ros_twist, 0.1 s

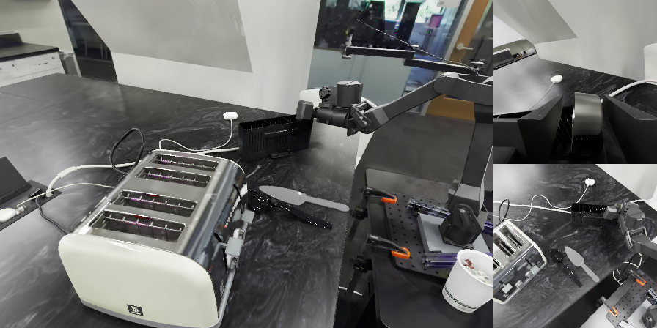R 456 -253 127, 76 -61 -21, -65 -72 -26, 49. Camera 361 618 468, 27 -79 -55, -94 -34 3

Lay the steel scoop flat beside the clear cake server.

twist: {linear: {x: 0.001, y: 0.003, z: 0.001}, angular: {x: 0.04, y: 0.01, z: -0.04}}
gripper: {position: 0.044}
